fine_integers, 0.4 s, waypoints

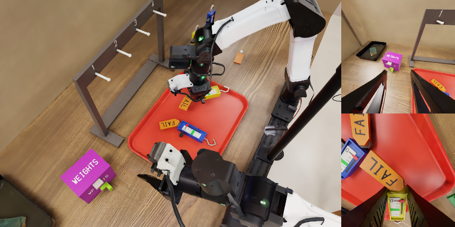R 301 -69 58, 3 6 -100, 74 -67 -2, 36. L 249 283 245, 93 13 -35, 15 -99 3, 47. Camera 110 415 794, 26 -44 -86, -86 -51 0
30138,-6939,5773,-28336,-12531,-731,3600,24946,28305,24538,-25198,-2131,-17575,4663

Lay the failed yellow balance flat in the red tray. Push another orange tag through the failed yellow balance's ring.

31534,-6642,3289,-28952,-11716,202,2516,24979,28565,24419,-25022,-1941,-17434,4730
